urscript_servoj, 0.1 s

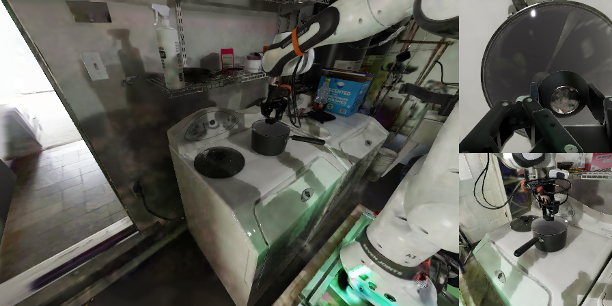R joints 8 6 -22 -114 0 121 -2, 561 -139 155, 0 -1 -100, 20 98 -1, 54. Camera 78 476 493, 65 -49 -58, -59 -81 1
servoj([0.1357, 0.1077, -0.3846, -1.9968, 0.0053, 2.1047, -0.0324])
rq_move(99)

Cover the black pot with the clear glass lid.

servoj([0.1342, 0.1035, -0.3845, -2.0087, 0.0143, 2.1045, -0.0456])
rq_move(213)
